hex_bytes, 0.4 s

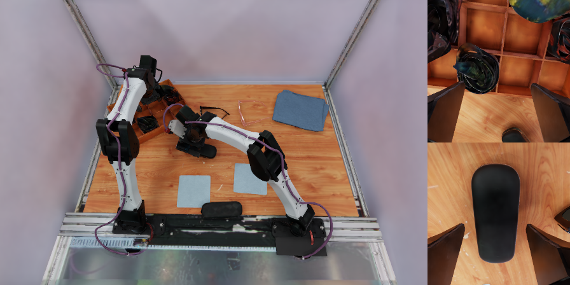R -96 896 514, -35 91 22, 26 -13 96, 81. L -302 800 672, -35 84 41, 77 1 63, 88. Camera 952, -2 86 51, 100 2 0

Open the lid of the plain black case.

7D97F884E800800800173800800800800800800000
